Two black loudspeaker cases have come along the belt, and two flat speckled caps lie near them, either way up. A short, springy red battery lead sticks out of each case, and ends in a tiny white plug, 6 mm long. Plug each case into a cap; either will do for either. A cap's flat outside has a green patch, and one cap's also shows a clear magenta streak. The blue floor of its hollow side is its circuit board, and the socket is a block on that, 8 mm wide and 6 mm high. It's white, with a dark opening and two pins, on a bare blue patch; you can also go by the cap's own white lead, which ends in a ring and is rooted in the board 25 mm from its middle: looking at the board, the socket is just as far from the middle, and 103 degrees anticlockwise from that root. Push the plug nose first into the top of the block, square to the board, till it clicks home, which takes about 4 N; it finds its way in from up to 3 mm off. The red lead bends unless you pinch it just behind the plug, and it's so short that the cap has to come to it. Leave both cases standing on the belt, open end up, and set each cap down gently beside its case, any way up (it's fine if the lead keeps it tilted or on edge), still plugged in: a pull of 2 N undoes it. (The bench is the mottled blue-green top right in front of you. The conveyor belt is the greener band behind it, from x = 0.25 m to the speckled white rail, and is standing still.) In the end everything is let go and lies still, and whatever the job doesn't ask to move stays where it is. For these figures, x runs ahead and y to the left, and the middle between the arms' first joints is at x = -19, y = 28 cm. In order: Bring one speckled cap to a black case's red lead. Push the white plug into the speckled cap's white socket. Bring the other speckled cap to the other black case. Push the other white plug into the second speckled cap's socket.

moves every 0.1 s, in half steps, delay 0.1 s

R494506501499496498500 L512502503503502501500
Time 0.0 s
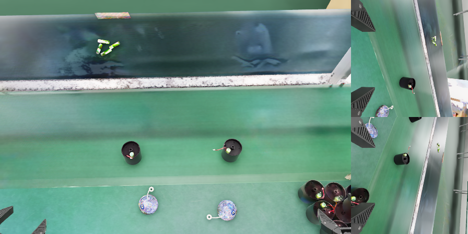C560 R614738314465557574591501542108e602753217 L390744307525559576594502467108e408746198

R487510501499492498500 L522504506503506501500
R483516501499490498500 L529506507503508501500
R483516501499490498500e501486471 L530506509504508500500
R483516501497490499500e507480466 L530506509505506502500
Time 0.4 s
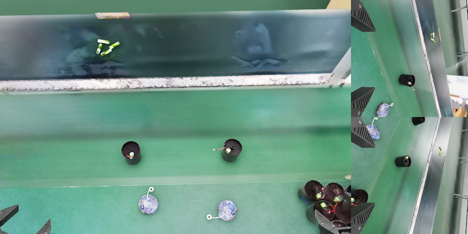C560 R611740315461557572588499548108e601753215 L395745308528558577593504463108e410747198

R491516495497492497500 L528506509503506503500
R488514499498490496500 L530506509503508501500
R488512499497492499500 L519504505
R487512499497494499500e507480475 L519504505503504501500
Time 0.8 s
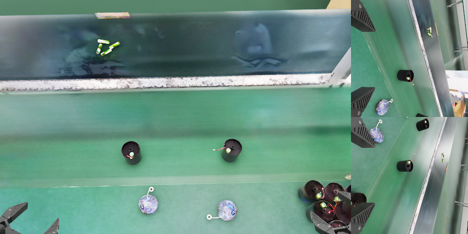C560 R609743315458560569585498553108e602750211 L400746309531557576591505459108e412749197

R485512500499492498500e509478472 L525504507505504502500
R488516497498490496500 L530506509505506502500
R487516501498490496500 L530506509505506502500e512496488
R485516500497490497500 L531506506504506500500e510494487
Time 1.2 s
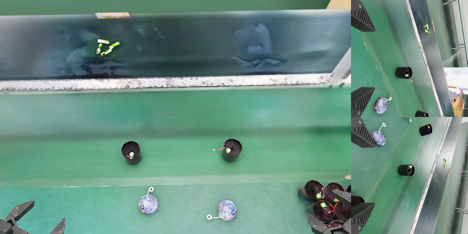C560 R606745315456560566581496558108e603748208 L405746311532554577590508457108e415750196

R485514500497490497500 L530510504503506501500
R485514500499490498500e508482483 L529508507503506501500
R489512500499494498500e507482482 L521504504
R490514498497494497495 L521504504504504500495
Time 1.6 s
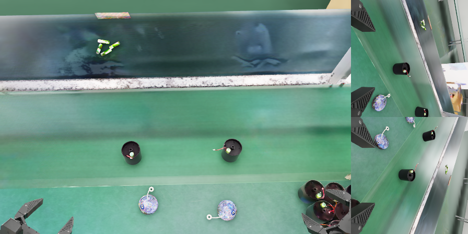C560 R603748315453562563577496563108e604746206 L411747312535553577588510453108e417749194

R485512500499490498495 L525506507505504502495
R483514501499490498500 L529508507504506500495e507488482
R485516500497490497500 L531506506505506502500e504484479
R485516500497488497500e513484494 L528510505503504501500
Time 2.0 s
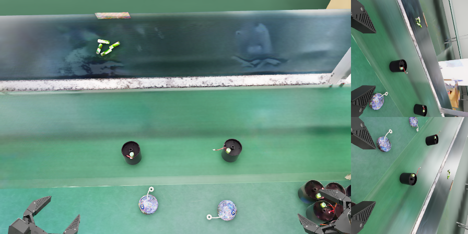C560 R600750316450563559573495568103e605744205 L416748314537550578586514451103e419749192

R485516500499490498500 L531508506504504500500
R485516500499490498500 L531508506505506502500
R489512500499494498500 L521506504e496482482
R489512500497494497500 L521504504503502501500e494476481
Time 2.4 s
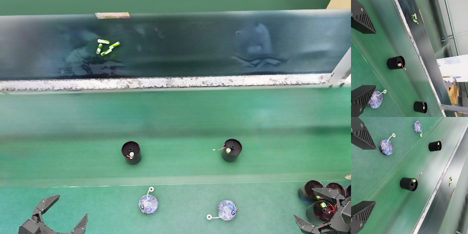C560 R597753316447564555568494573103e606742204 L421749315539547579584516449103e421748190

R485512500498490496500 L523508503504502500500
R483512501498488496500 L533508505504504500500
R485516500497490499500 L531508506505504502500e498482486
R485516500499490498500 L531506506507506501500e494476481
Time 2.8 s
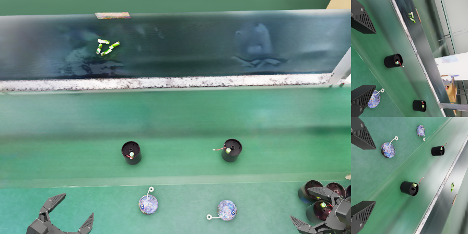C560 R595755316445566551563493577103e608741204 L425750316539545580584519448103e421745188

R485516500498490496500e514484496 L530510504504504500500
R485516500498490496500e517482499 L528510505504502500500
R488512499497492499500 L523504503e488478488
R488510499497494499500 L523506503503504501500e481472487
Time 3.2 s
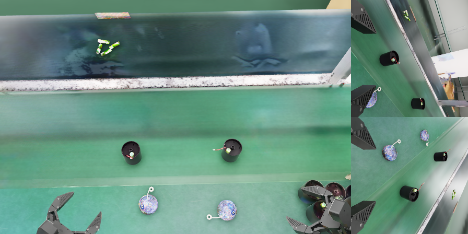C560 R592758316443567547558492581103e610739204 L431751318541542581582522448103e421742185

R485512500499492498500 L526510504503504503500
R483514501498490496500 L528508505506502499500
R485516500498490496500 L531506506506502499500e492480491
R485514500498488496500 L531508506504502500500e481474491
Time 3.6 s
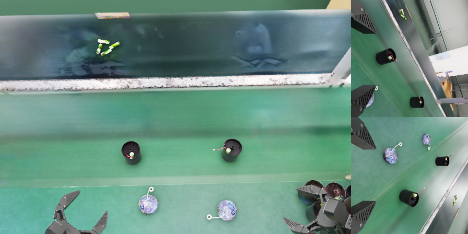C560 R589760316442569543553492584103e611738205 L435752319541539582581525447103e420739183

R485516500497490499500 L534510503504504500500
R485516500499490498500 L532508503507504501500
R489510500499492498500 L521506504
R489510500498492496495 L521506504502500499495e481482497
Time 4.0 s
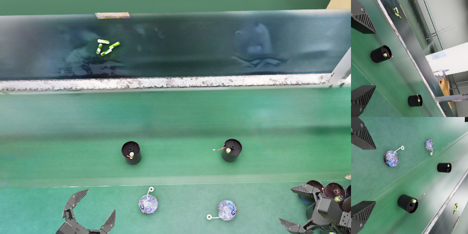C560 R586762316440570539547492588103e613737207 L441754320543536583580529447103e418736182

R486512502498492496495 L525506507505500502495e478480499
R483516501499490498500 L534508503507504501500
R485516500499490498500 L532508503506502499500
R485514500497490497500 L528508505506502499500
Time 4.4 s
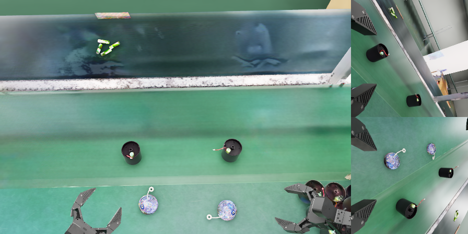C560 R583765317439571534540491591098e615736209 L447755322542533585579533448098e415735183

R485514500498490496500 L531506506506502499500e487496506
R486514502498490496500 L529506507507500501500e485498506
R490510502499494498500 L522506501
R490508502499492498500 L523506503504502498500
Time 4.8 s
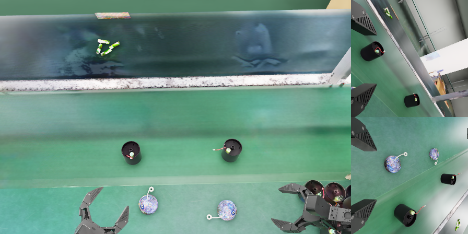C560 R580768317438573529534492593098e618735211 L452756323542529586578536449098e414735183

R486512502499490498500 L525506507507500501500
R484514503498490496500 L529504507507500501500
R486514502498490496500 L531504506507500501500
R486512502501490497500 L529504507509500500500
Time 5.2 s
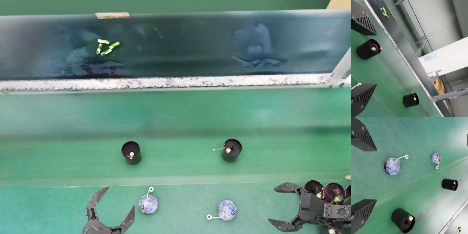C560 R577770317438574525529492595098e620734213 L456757324542526587578539451098e414736184

R484514503499490498500 L531506506509500500500
R484514503498490496500 L532506508507500501500
R490508502501492497500 L522502506
R489508500499492498500 L519502505506500499500
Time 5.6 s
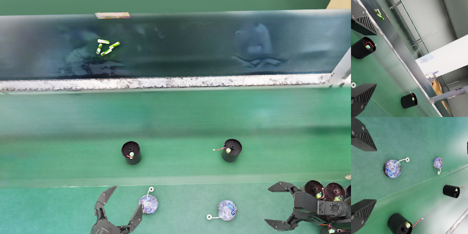C560 R574772317438576521522492597098e622733216 L462758326541522589577543453098e414738186

R487512501499492498500 L523504507510500502500
R486512502498490496500 L531506506507500501500
R486514502498490496500 L531504506507498501500
R485514505499490498500 L531504506509498500500
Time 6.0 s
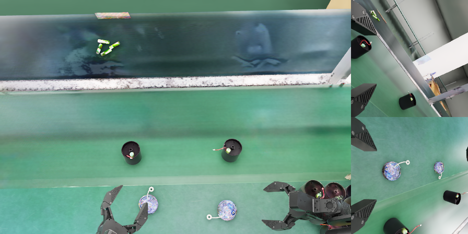C560 R571775317438577515515492599098e624732220 L467759327540517590577548457098e415741188

R484514503499490498500 L530506509509500500500
R486512502500490496500 L530506509507500501500
R490508502501492497500 L520502506
R490510502499492498500 L521502504507498501500
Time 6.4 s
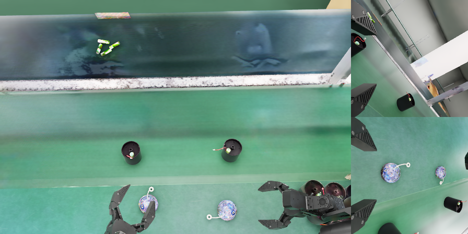C560 R569777317439578512509492599098e626731223 L472760328539513591576551460098e416744190

R487512501498492496500 L523504507510496502500
R484512503498490496500 L531506506509498500500
R484514503499490498500 L529504507510498502500
R484514503499490498500 L531504506510498502500
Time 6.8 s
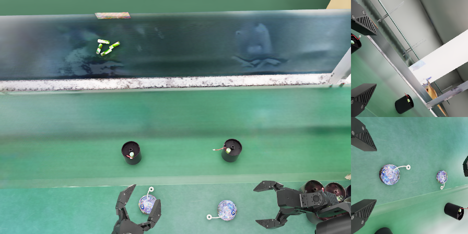C560 R566780318439579507502493600098e628730227 L476761330537508593576555465098e418748192

R486514502498490496500 L530504509509498500500
R486512502500488496500 L530504509507498501500
R490508502501494497500 L519502505
R490508502499494498500 L519502505505498502500
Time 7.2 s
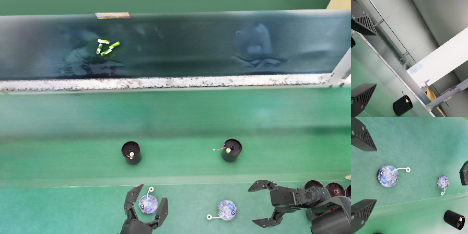C560 R563782318441581502495494600098e630728232 L482762331535503593575558470098e421751194

R486512502499490498500 L523504507510496502500
R484514503498488496500 L529506507510498502500
R484514503498488496500 L529506507510498502500
R484514503500488496500 L530504509510496502500
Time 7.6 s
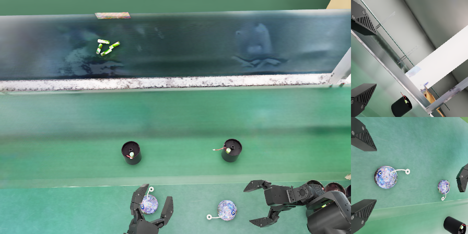C560 R560785318443582497487495599098e631727238 L487763332533497594574563476098e424754196

R484514503499490498500 L532504508508496503500
R487510501499492498500 L524502505507498501500e494514522
R486512502498490496500 L522504506508498503500e491514524
R484514503500488496500 L529506507509498505500
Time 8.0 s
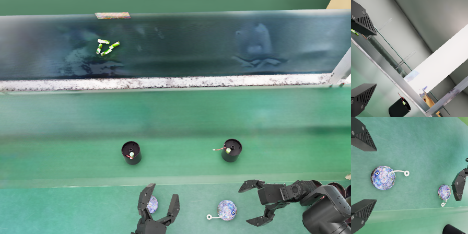C560 R557788318444583493481496598098e632725243 L491763333531493595573565481098e427757199

R485514505500488496500 L532504508510496502500
R484514503499490498500 L527504508508496503500
R486512504499490498500 L525504507508496503500e502514523
R486510504499490498500 L522504506508496503500e494514527
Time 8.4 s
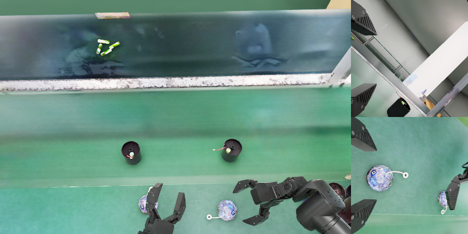C560 R554791318447584488474497596098e632725249 L497764335528487595572569488098e429760202

R486508504501492497500 L524504505506500504500
R491504504 L514502502
R492506501499496498500 L511500504505498502500
R489508500499494498500 L515500504506496504500
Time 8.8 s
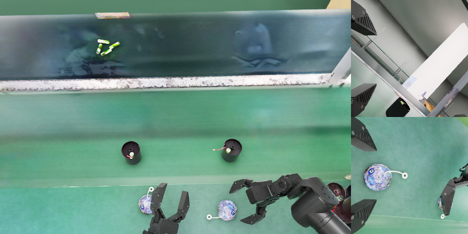C560 R552792319449585486469497595098e631727252 L500765336527484595570571492098e429762206

R488508503499494498500 L517502504505498502500e498510521
R490506502500494500500 L514502502504498500500e491508524
R490506502500494500500 L514502502503498503500
R492506501 L514500502
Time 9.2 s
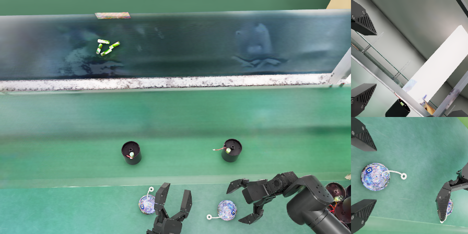C560 R550794319451585483465498594098e629730254 L502766336525481595569572496098e430764209

R493504503500496500500 L510500502503498501500
R495504502 L508500503505498502500e495506518
R495504502499496498500 L508502503e489506520
R496504500 L510500502
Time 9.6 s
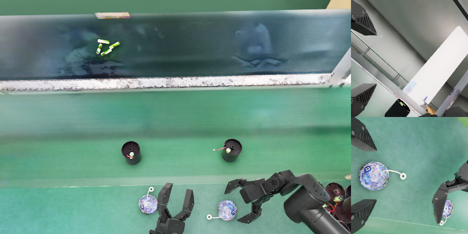C560 R549795319452586481462499592098e628732256 L504766337524479595568574499098e430765211

R495502502 L509500500503500501500
R496504502500498500500 L507500501
R496504502 L505500502503498501500
R496504502500496500500 L505498502e494504516
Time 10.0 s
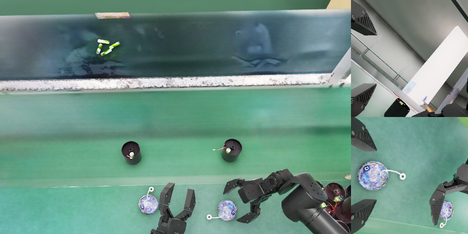C560 R548796319452586480461499592098e627733257 L505766337524478595567574500098e430766213

R496502500 L507502501e490504517
R494502501e500494511 L509498500503500501500
R496502500499498498500e503492512 L507500501
R498502501 L505500502
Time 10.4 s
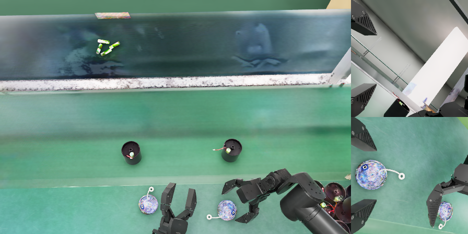C560 R547796319453586479459500591098e627733258 L507766337523477595567574501098e430766215

R499502503 L505500502503498501500
R498504501500498500500 L505500502
R496504502 L505500502e492504517
R496502502500498500500 L505498502503500501500e488504518
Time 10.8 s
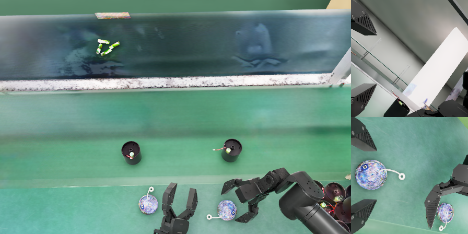C560 R547797319454586479458500591098e626733259 L507767338523477595566575502098e430767215

L504496500
hold
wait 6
R499506498500500500494
R497512497500500500494
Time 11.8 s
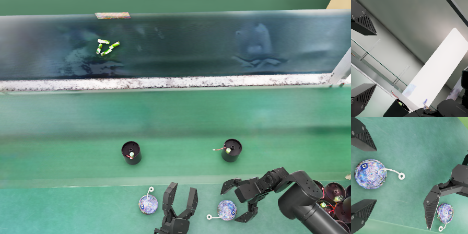C560 R546797319454586478457500590097e626734260 L508766338523476594566575503098e429767217

R496514495500500500495
R498514495
R498514495
R498512495
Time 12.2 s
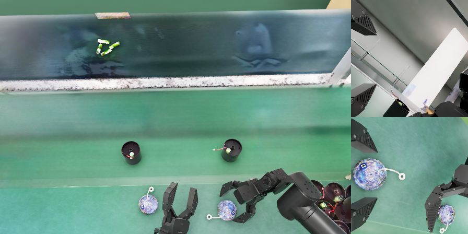C560 R546800319454586479457499590092e625734259 L508766338523476594566575503098e429767217

R498510495
R498510496
R498508496
R498508496
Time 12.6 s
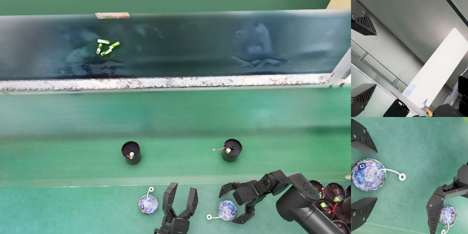C560 R546801318454586479457500590092e625735259 L508766338523476594566575503098e429767217

R497508497
R497508497
R499504498
R500504500
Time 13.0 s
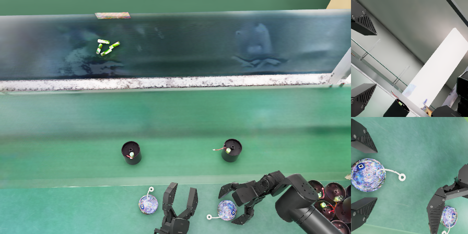C560 R545802318454586478457500590092e625735259 L508766338523476594566575503098e429767217

R500506500
R499506498
R499506498
R499506498
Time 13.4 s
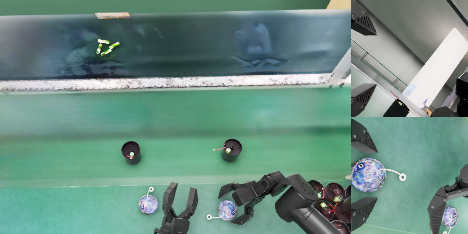C560 R545803318454586479457499590092e625736259 L508766338523476594566575503098e429767217

R499506498
R500506500
R500506500500500500492
R500506500500500500492
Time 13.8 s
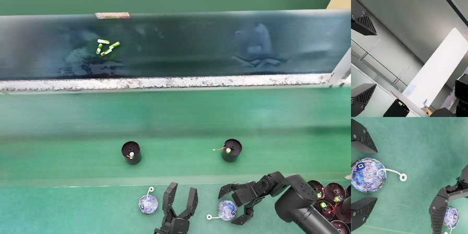C560 R545804318454586478457500590092e624736259 L508766338523476594566575503098e429767217

R500504500500500500473
R500502500500500500477
R500500500500500500484
R500500500500500500492
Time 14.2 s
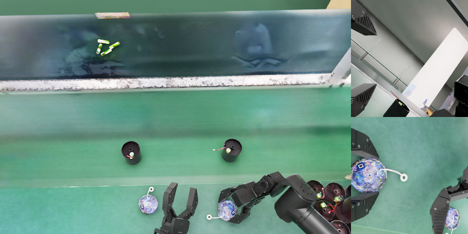C560 R545805318454586478457500590072e624736259 L508766338523476594566575503098e429767217

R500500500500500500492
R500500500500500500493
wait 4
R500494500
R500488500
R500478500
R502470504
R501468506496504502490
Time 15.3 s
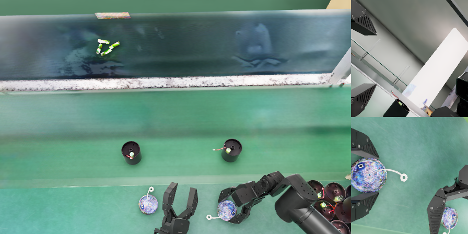C560 R545801317454586478457500590072e625736259 L508766338523476594566575503098e429767217

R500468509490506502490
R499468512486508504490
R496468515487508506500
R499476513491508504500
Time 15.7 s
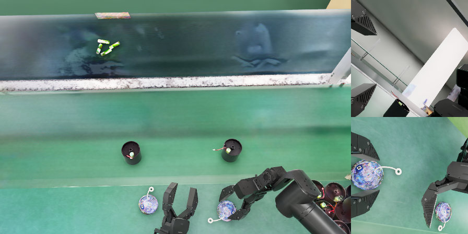C560 R545796318451583473460507592063e624735261 L508766338523476594566575503098e429767217

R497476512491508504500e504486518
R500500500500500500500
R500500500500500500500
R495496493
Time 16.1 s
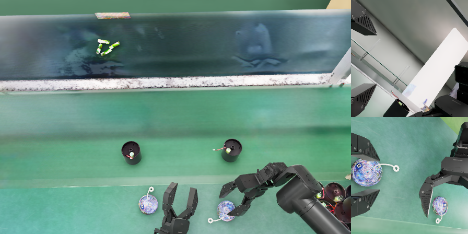C560 R544793320449581471463509592062e624734263 L508766338523476594566575503098e429767217

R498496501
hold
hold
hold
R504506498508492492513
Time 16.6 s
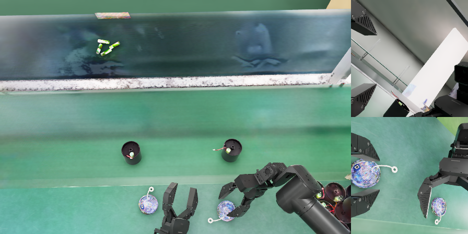C560 R543793319448580470463510592062e624734264 L508766338523476594566575503098e429767217

R507514495517484484513
R506516489520480480521
R507516490520480480515
R505516491519482483519
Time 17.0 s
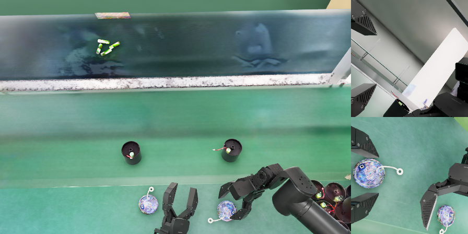C560 R545796319463590477453504588082e625732265 L508766338523476594566575503098e429767217

R503516492516484486513e508482508
R503514492510488489509e508484508
R505512496506494493500
R501514497
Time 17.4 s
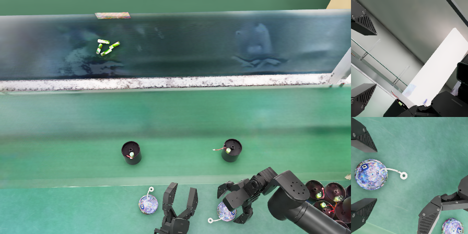C560 R546799318471594482447500585096e626731266 L508766338523476594566575503098e429767217

R501514497
R501514497
R499512498
R498512496
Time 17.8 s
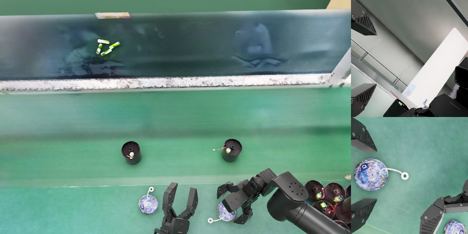C560 R546801318472594482446500584096e626731265 L508766338523476594566575503098e429767217

R500512496
R500510496
R499510498
R499510498
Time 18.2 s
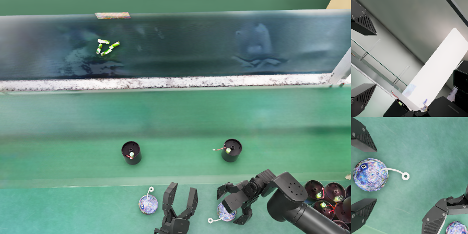C560 R546803318472594482446500584096e625731265 L508766338523476594566575503098e429767217

R498508496e502492505
R498506496e504492505
R504504500500500500492
R502504499500500500492
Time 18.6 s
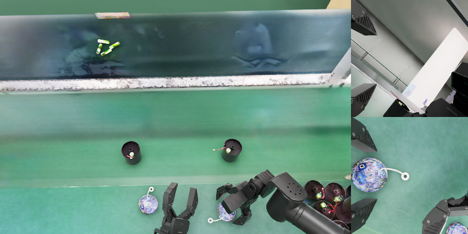C560 R546804318471594482446500584095e626731266 L508766338523476594566575503098e429767217

R504506498499500498494
R501506497
R499506498
R500506500
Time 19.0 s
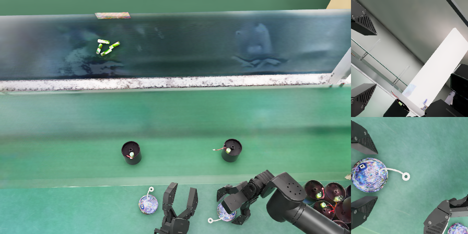C560 R546805317472594482446500584088e625731266 L508766338523476594566575503098e429767217

R500508500
R500506500
R499506498
R499504498
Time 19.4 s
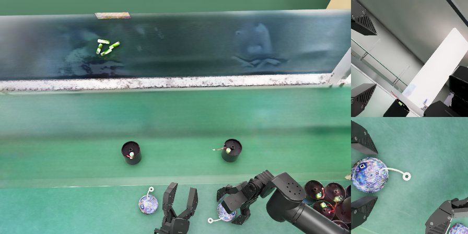C560 R546806318472594482447500584088e625731266 L508766338523476594566575503098e429767217

R498504496500498500472
R499504498500498500472
R499502498500500500478
R499502498500500500489
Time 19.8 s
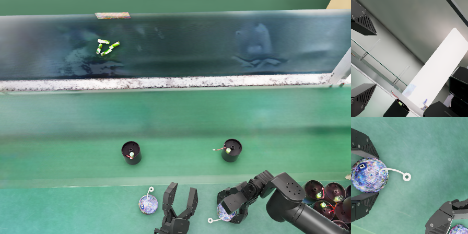C560 R546806318472594482446500584072e625731266 L508766338523476594566575503098e429767217

R499502498500500500489
R499502498500500500489
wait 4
R499494498
R499488498
R502478499
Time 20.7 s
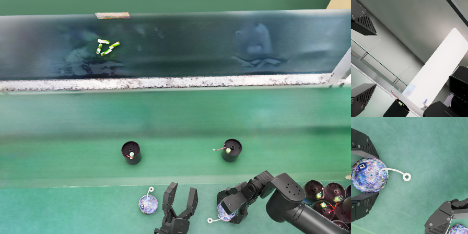C560 R546806317472594482446500584072e625731266 L508766338523476594566575503098e429767217

R504470505
R501466508495504502490
R498466510491508504490
R498466514488510503490
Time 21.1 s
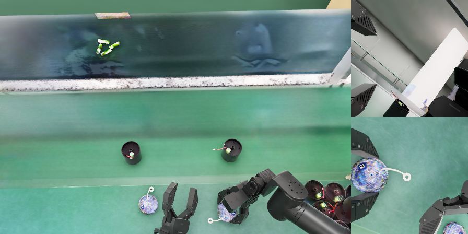C560 R546801316470593478447503585072e626730267 L508766338523476594566575503098e429767217

R495466513488510503490
R496472515493508503490
R495472513491508504490
R494470511489510505490e498488521
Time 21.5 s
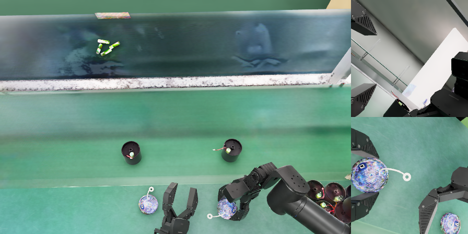C560 R545796317467590472453510588072e624731269 L508766338523476594566575503098e429767217

R491466515489510505490e500484524
R498468514488508503490
R497474512490506502490
R492476512491508504490
